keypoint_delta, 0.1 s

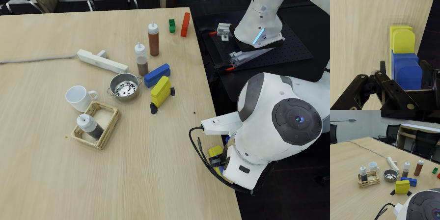R 197 564 92, 1 100 0, 96 0 27, 56. Camera 621, 1 89 45, 100 -1 0

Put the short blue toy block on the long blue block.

R500497500496500499504500501
